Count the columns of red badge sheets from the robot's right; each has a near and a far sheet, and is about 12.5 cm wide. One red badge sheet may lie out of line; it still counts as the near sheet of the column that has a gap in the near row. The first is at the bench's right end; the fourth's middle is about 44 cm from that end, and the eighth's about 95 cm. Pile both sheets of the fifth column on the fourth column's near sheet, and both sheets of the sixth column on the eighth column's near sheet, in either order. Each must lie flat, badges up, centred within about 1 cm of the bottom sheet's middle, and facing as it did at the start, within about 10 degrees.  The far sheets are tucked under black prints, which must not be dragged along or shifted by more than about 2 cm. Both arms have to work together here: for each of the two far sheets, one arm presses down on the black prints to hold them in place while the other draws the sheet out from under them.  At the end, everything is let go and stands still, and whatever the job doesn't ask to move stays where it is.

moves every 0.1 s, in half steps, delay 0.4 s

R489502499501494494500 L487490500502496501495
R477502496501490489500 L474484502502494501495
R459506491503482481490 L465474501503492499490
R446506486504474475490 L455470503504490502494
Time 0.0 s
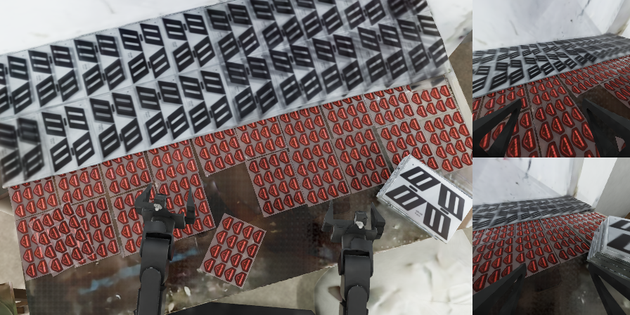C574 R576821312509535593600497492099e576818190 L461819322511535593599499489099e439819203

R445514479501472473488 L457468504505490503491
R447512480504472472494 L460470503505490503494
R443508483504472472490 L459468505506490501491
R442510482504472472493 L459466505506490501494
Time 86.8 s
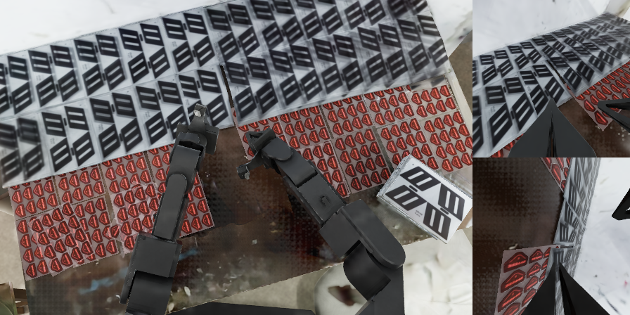C574 R512830362447558562462418543006e581774275 L486814368523556580596501472000e444803259

R540516526497506494500 L555530512495504502500
R527518508497504496500 L543536512494502503500
R509522491496502498500 L545542518
R505532482 L555548521494500503500
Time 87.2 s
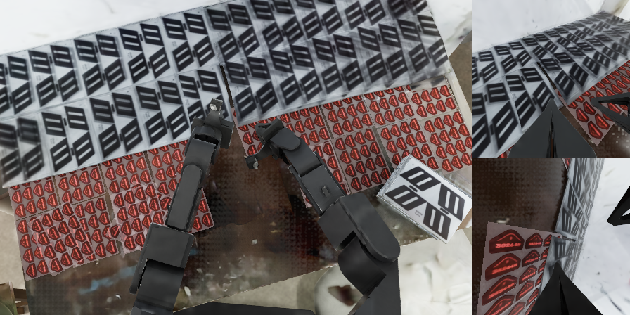C574 R518832368448559561460419544000e578770277 L496818372525556579595500470000e450800264

R505538478494500499500 L551558514495502502500
R507542474492500498500 L526568512
R509528484 L499566502491498504500
R510522490 L492560498491498504500
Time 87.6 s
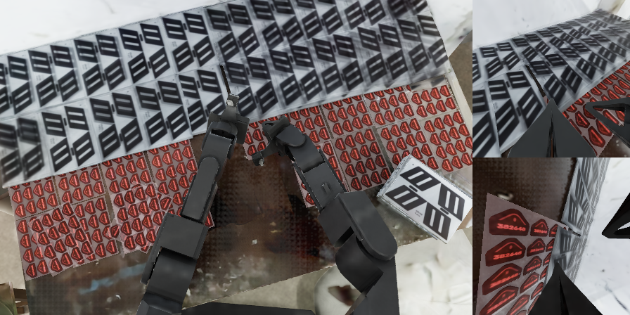C574 R522834370451561562459421546000e576770278 L505822376526557578595500469000e457796269

R510520490496500500500 L492546502e495480518
R512524486 L496542503e497476521
R512520491 L491532500498502508500
R510516494 L486532497495500504500
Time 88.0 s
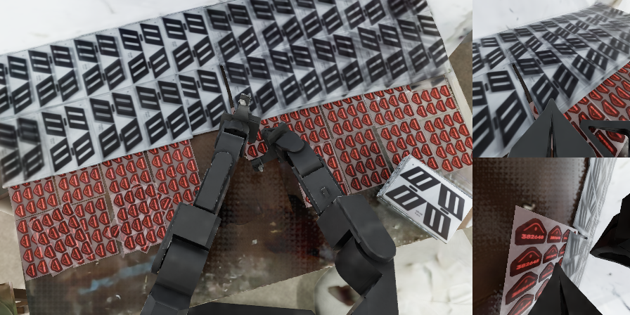C574 R522839367451563560459422548000e576772277 L511830379526557578595499469000e463791274

R512512495 L488530498
R512512495 L488528498
R511512497 L487522500
R509512496 L484520500
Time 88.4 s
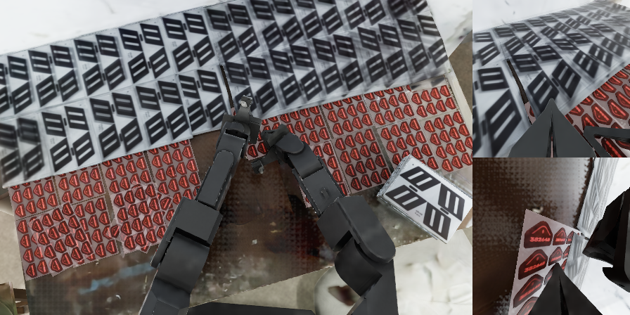C574 R522841365450564559458423548000e576772277 L512835380527557577595499468000e464788277

R511512497 L478520502
R509510496 L483516502
R509510496 L484514500
R507510495 L485512499
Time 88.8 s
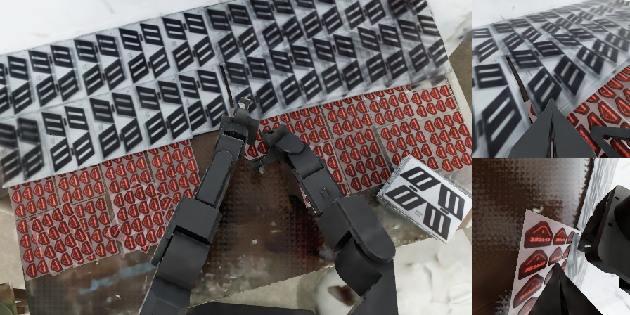C574 R522841366450564559458423548000e576772277 L511838380526558577595499468000e464787277

R505510496 L486512497
R503508495 L488512498
R505508496 L488512498
R503508495 L488512498
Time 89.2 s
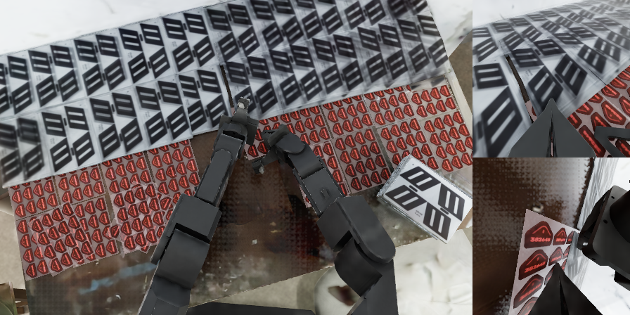C574 R522841366450563559458423548000e576772277 L510838380527558577595500468000e464786278

R500508496 L488512498
R500508496 L490510497
R502508496 L493508496
R503508495 L496504498
R505508496 L498504499
R503508495 L498504499
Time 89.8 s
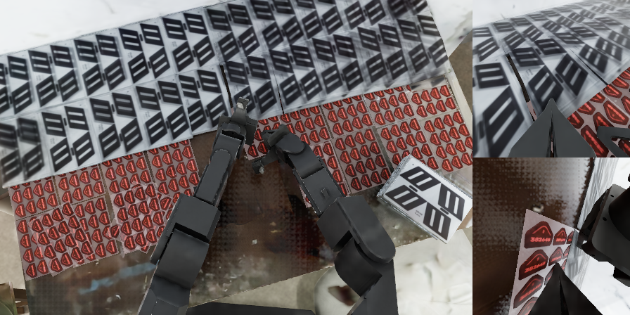C574 R522841366450563559459423548000e576772277 L510839381526558577595500468000e463786278

R498508495 L498504499
R500508496
R500508496
R503508495
R505508496
R500508496
R498508495
R502508496
R503508495
R506520485496502498500 L499502497
R504532475494502499500 L498500499
R487534461494500499500
R479536450493498501500
R477536430490496501500
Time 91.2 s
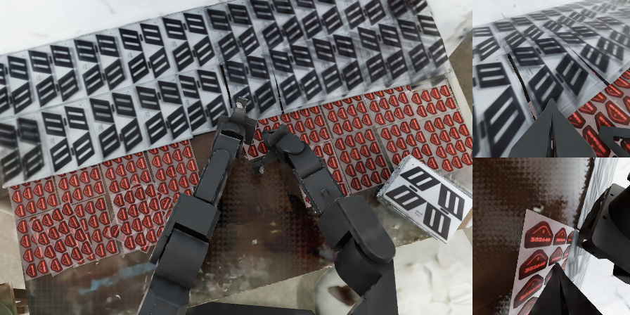C574 R522841366450564559458423548000e576772277 L509839381526558577595500468000e463786278

R479536418490496501500 L499500497
R485536410492494502500
R493536408491494500500
R503536411491496500500 L502502496
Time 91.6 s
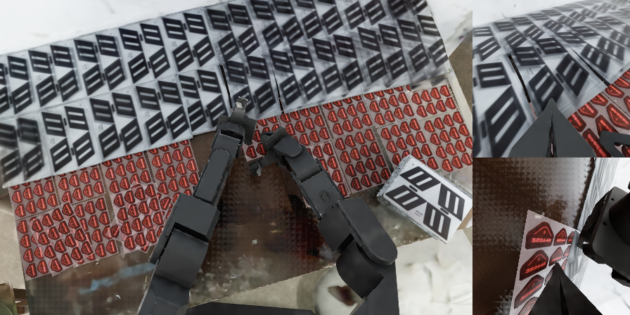C574 R521841364453563561459423548000e578774275 L509839381526558577595500468000e463786278

R509534412491496500500 L502502496
R517530407492496498500 L502502496
R520526404492498498500 L504500497
R525524400492498498500 L505498498
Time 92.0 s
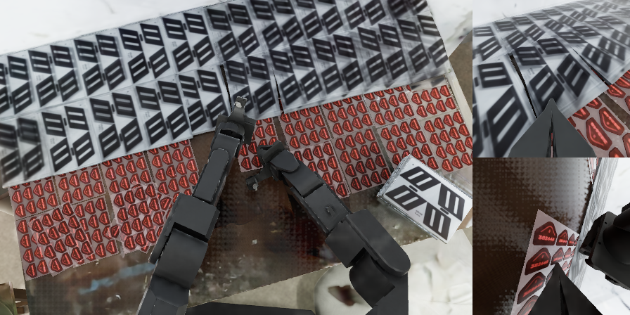C574 R518841353452563561459422548000e586778270 L508839381526558577595500468000e463786278

R527518401494498499500 L504498497
R524518422495498497500 L503498499
R525520425495498497500 L504494502e494492506
R525518420495498497500 L500490504e493490508
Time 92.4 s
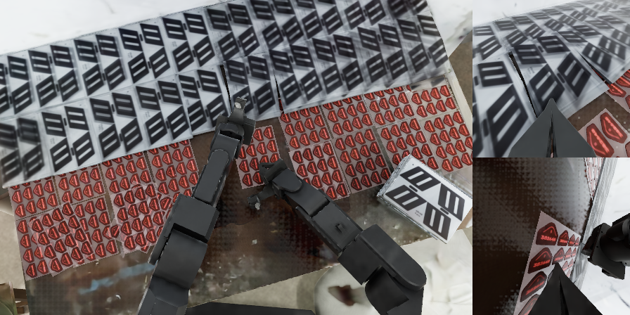C574 R520841340451563561460422548000e595782262 L508839381526558577595500468000e462786278

R527518421494498499500 L499488506503504506500
R528518420492498498500 L502480513505502503500
R528518415493498496500 L502472517506500501500
R527518421495498497500 L504468518506500501500
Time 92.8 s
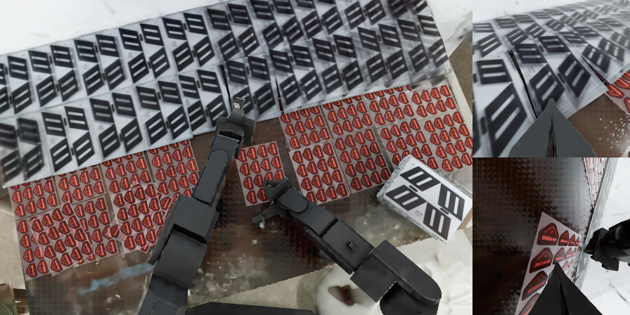C574 R523841328451562561460422548000e603785255 L508839380526558577595498469000e462786278

R527518421495498497500 L507458524507502499500
R528518415493498496500 L509444530510502499500
R528518420493498496500 L510440533510500499500
R526518419493498496500 L506444522509500500500
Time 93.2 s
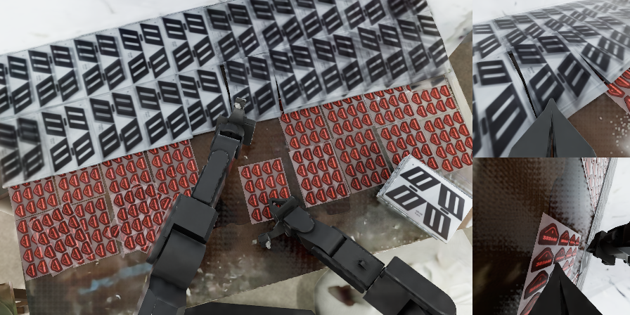C574 R526841316450563560460422548000e610786247 L508839380526558577595499469000e462786278

R526518414496498495500 L504448509
R523518419495496497500 L506446506507502499500
R524518418493496496500 L503456499e480506496
R528518415494498494500e529494447 L502456496e477506496
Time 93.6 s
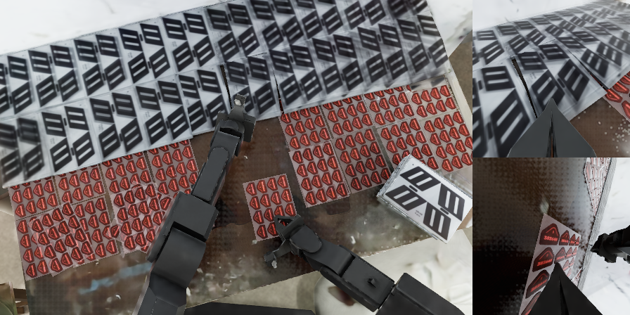C574 R529841304450563560460422548000e616786239 L508836382526558578595499469000e461785279

R525518416494496494500e528494449 L504454500507504504500
R526518419493498496500 L507452499504504500514
R500500500500500500500 L500500500500500500505
R500500500500500500500 L500500500500500500500
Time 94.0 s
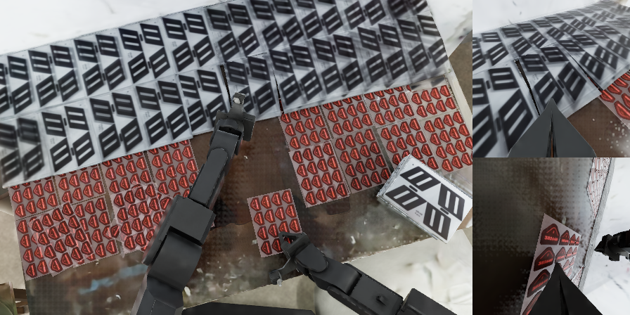C574 R532841293450562560461422548000e621785232 L507832381525559577595499470000e459787278

R504498525 L499504497
R507498513 L507484504503502499506
R506498510 L506480510504500500506
R506498510 L506478510504500500506
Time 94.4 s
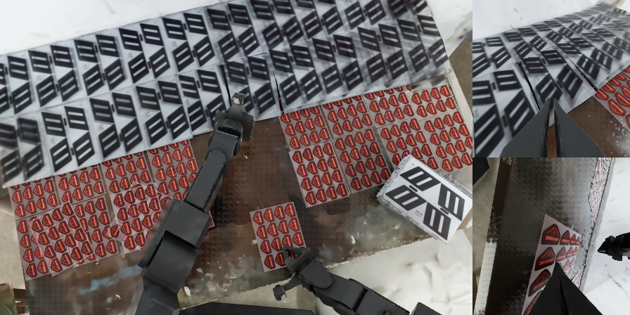C574 R534841286450562560461422548000e624785226 L507830379525559577595499469003e456788276

R506498510 L506478510504502500505
R506498510 L509478509
R508510498498500495500 L507482508503500499538
R510520485493498492500 L505484507503500499538
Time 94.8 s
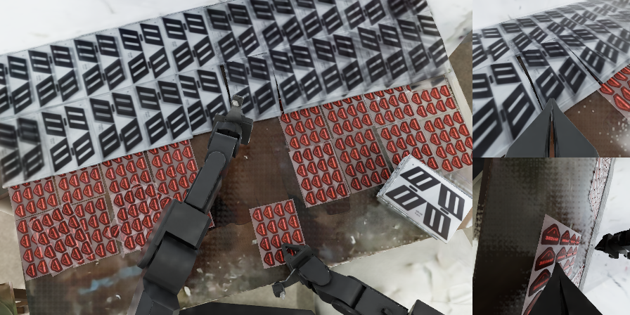C574 R534841287450562561461421548000e624785227 L506833378524561575595499470001e456789276

R512520474493498492500 L506472506504502500515
R511518463494498494500 L505466503
R514516441495498497500 L504462500505502498484
R519518419492498498500 L496468498504500500490
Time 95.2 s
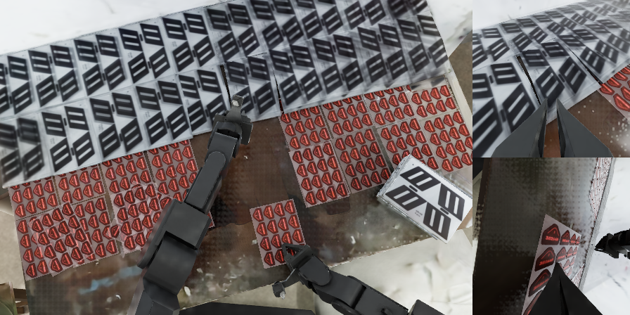C574 R534841287451562561461422548000e624785227 L506832378524561575595499470024e456789276

R525518409492496498500 L493470496504500500487
R524516410493496496500 L496476491503500499493
R524518418490496497500 L495482488502500501493
R520516426490496497500 L493482487
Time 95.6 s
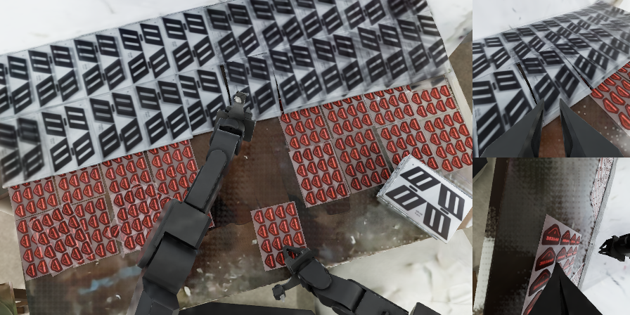C574 R535841284452562562460422548000e625784225 L508825379526559576595499468022e456789276

R512508461495496497500 L491480488
R501500489498496499500 L491480488
R498490512503498499500 L490482485502500501511
R495480527507498499500 L489482483502500501511
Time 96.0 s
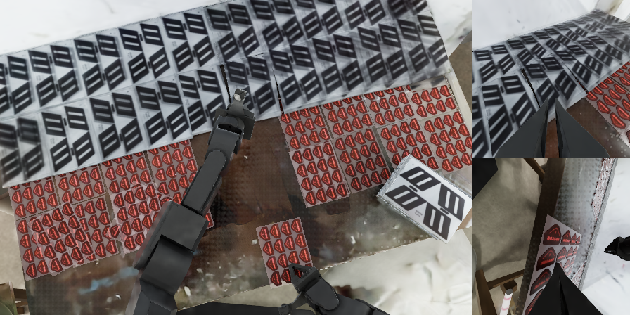C574 R538841273452562562460422548000e629782219 L508819378526558577595500468010e454790275

R495458518512496502515 L487486482500500500517e475506491
R498442508518496505515 L490488485500500500511e479504493
R495434497516496509513 L491490488502502501507
R494448494510496507500 L496498491
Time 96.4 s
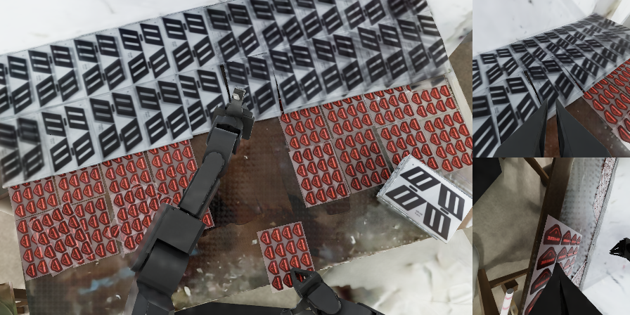C574 R539841271452563561459422548000e630781218 L507814376526557578595500468016e452790274

R492454489510496507521 L491504491499500502511
R493454487514496508521 L490506490497498501510
R497456480512496507513 L490502493499498502506
R496464482508496507500 L493504492
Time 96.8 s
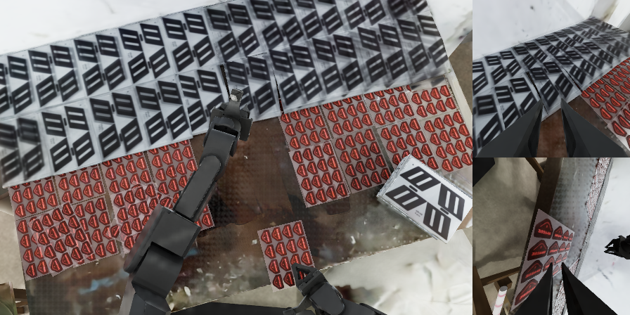C574 R540836273451559564458419542014e631779217 L506810374527556578595500468029e449791274

R492464485507496508500 L492504493
R493462487508496507500 L492506493
R494464485508496507500 L490506493
R493462487510496507500 L492506493
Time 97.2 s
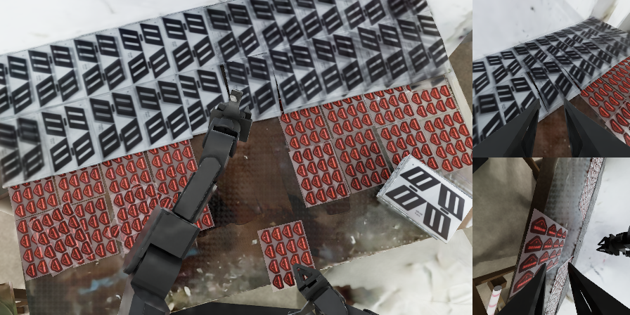C574 R541832271450554568459416536034e633777215 L506809373527557578595500468039e448791273

R492470489506496506500 L492508493
R490474493502496505500 L493510496
R489474496503498506500 L493510496
R490474497503498506500 L491512495
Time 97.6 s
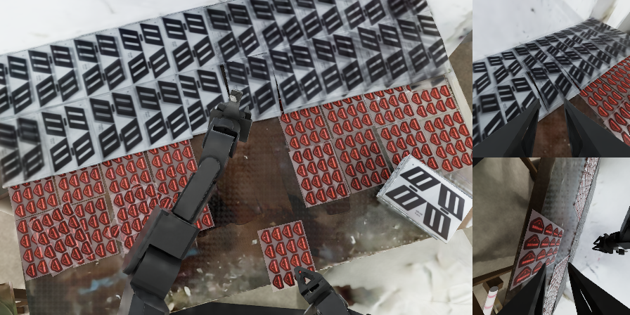C574 R542829269448550569460414532034e634775214 L505808373527557578595500468039e448791273

R489476496502498505500 L491512495
R490476497503498504500 L493510496
R492480498 L498504499
R497488501
R501494503
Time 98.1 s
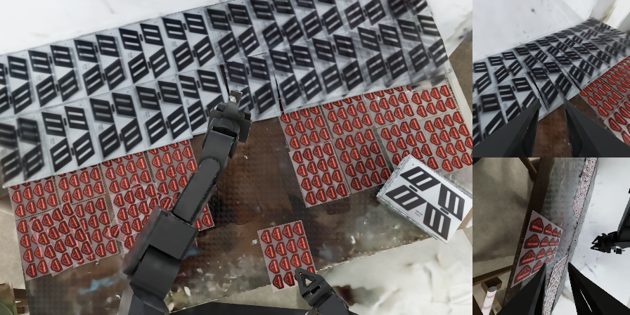C574 R542828269448550570460414531034e635775213 L505808372526557578595500468039e447792273

R499496502
hold
hold
R506500494502502508500
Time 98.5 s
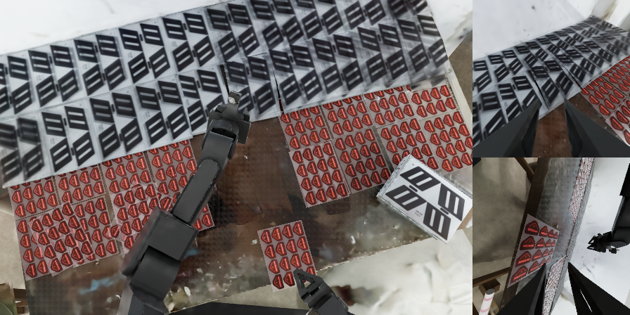C574 R541826268446548569461413530034e635774213 L504809372526557578595501468039e447792272

R510504485505504516500
R525526466503508520500
R536542458502512522500
R540552456504512523506
R538554459507510524506
R530570473512508516506
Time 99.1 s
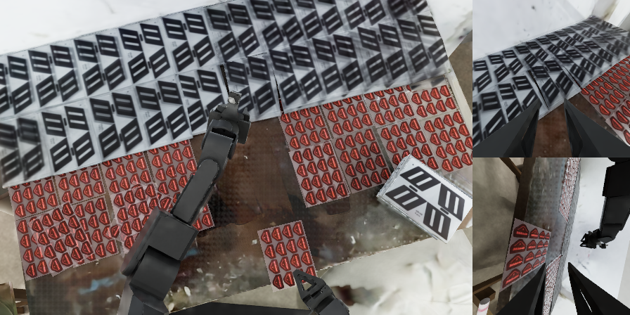C574 R540822267442538572472408526034e636774210 L504809372526557578595501468039e447792272

R518582487519506508500
R500584500521504507500
R495584509523504504500
R491566529514504499496
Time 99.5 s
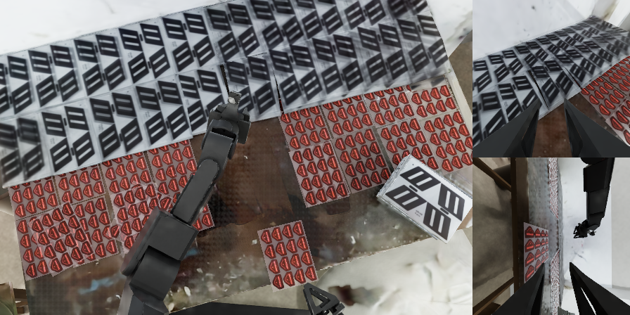C574 R546826259441520578494402520039e635776202 L504809372526557578595501468039e447792272

R484550546502504496500
R482516549503502499488
R479498550506502501490
R486502529502502501467
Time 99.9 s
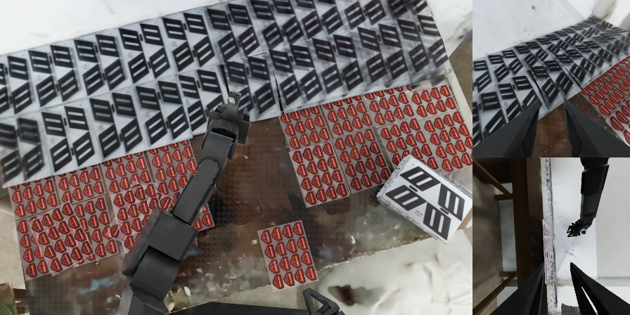C574 R546838258441503580500400504041e628786200 L504809372526557578595501468039e447792272

R490506515499502502472
R494504511500502500486
R495504509
R493504508
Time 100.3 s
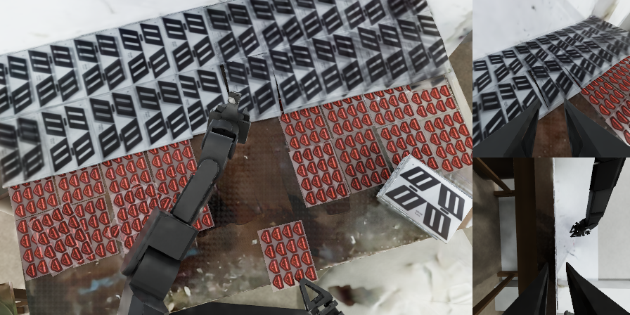C574 R544841265441503581499400503021e624791203 L504809372526557578595501468039e447792272

R493504508
R496480507
R500456504
R506418515
R507384529502496505499e547442501
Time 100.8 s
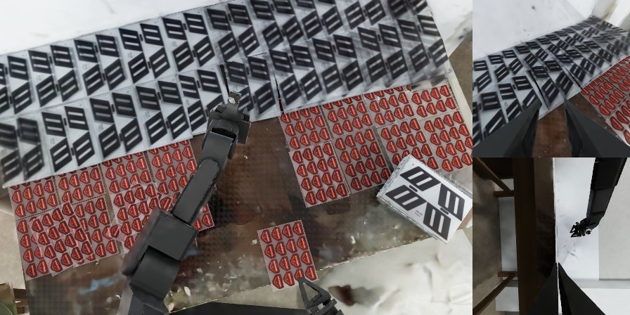C574 R544841266441503581499400503001e624791203 L504809372526557578595501468039e447792272

R523404554501496503499e541446513
R529438564499498502499
R529468568498498499499
R524480543
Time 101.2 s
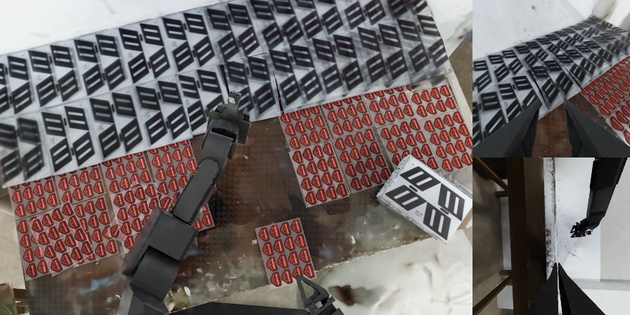C574 R543835268442506581498400506001e626788204 L504809372526557578595501468039e447792272

R530486546497500496499
R532494554493498496499
R540484572497498494499
R537488554498502495499
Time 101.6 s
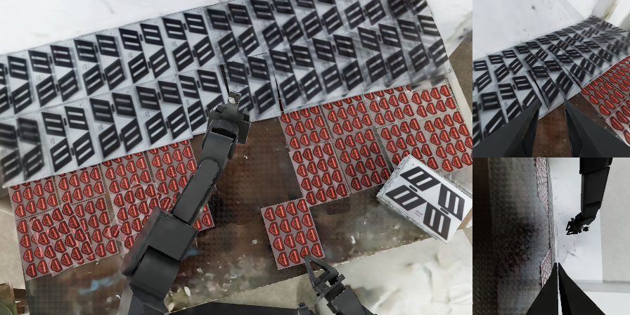C574 R547825280440507580499400508001e631782208 L504809372526557578595501468039e447792272

R538492548498502495499
R537496554494498494499
R547490573497500494499
R540484556
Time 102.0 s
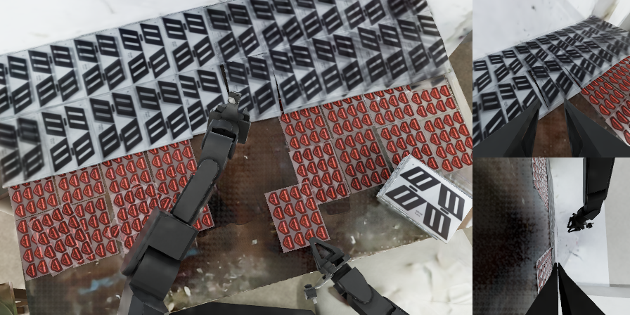C574 R550823290439511578499401513001e632779213 L504809372526557578595501468039e447792272

R536492551498502495499
R532498554491498495499
R541488575494500494499
R531484556
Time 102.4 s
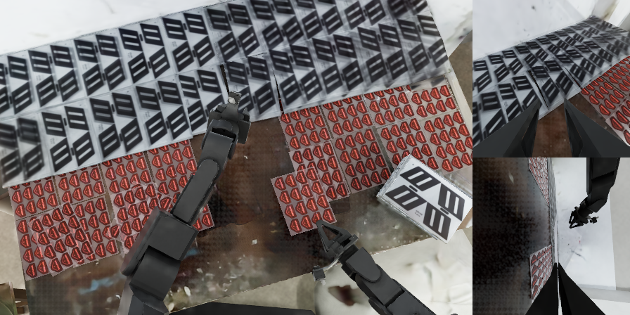C574 R555821301438515577497401516001e633776218 L504809372526557578595501468039e447792272

R533494552499504497499
R525502550494500499499
R527500560495500497499
R520490554
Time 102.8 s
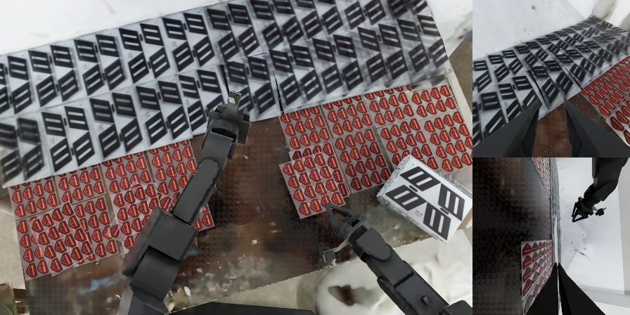C574 R561820312438520575493402521001e633773223 L504809372526557578595501468039e447792272

R512496532e493506510
R505514512
R500522504
R500534500
